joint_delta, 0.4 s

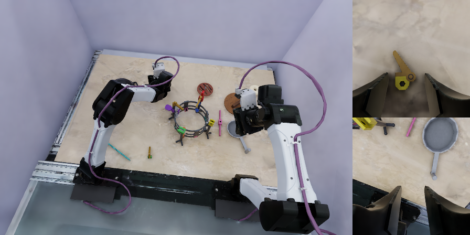R joints 2 64 67 -70 -10 -22, 214 -279 203, 38 18 -91, 43 -90 0, 35. L joints -31 132 85 8 -38 -27, 530 110 19, 83 23 -51, 27 -96 0, 57. Camera -118 -37 864, 47 3 -88, 10 -99 2

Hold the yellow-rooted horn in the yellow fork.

R500500500500500500501 L505502500509507505499
